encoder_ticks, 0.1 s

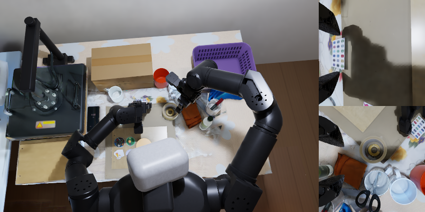R joints -117 -31 129 -97 -135 58 -23, 407 -165 173, 0 0 -100, 64 -77 0, 60. L joints -39 27 -57 -87 -85 -38 -63, 494 72 14, 44 -3 -90, 7 100 0, 75. Camera 77 -13 1296, 29 -2 -96, -9 -100 -1
715,1692,3519,950,511,2707,1785,60,1600,2357,1397,1054,1083,1614,1334,75

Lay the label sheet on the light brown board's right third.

715,1692,3519,950,511,2707,1785,60,1601,2356,1396,1057,1085,1613,1334,55
